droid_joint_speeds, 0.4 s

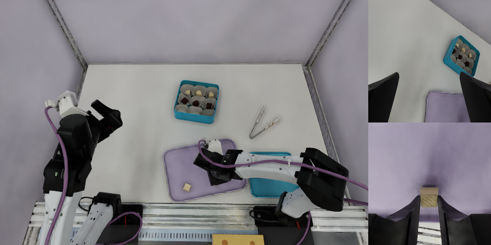R joints 64 89 47 -36 16 46, 133 -73 30, 34 8 -94, 28 -96 2, 24. L joints -7 37 58 -43 -12 -34, 231 290 311, 92 10 -37, 27 -85 46, 86. Camera -160 18 965, 50 3 -86, 2 -100 -3

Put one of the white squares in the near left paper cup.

[-0.35, 0.25, 0.47, -0.01, -0.14, -0.27, 0.84, 0.00, 0.00, 0.00, 0.00, 0.00, 0.00, 0.00]
